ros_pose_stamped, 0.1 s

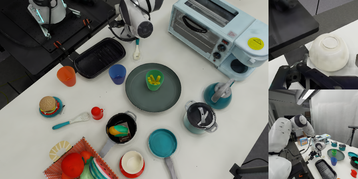R 316 239 18, -70 40 -60, 51 86 -3, 88. Camera 910 -370 857, -30 34 -89, 75 66 0
pose: {position: {x: 0.3159, y: 0.2391, z: 0.0179}, orientation: {x: -0.243, y: -0.860, z: -0.108, w: 0.436}}
gripper: {position: 0.0875}

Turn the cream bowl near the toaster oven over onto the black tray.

pose: {position: {x: 0.3010, y: 0.2447, z: 0.0143}, orientation: {x: -0.237, y: -0.866, z: -0.116, w: 0.425}}
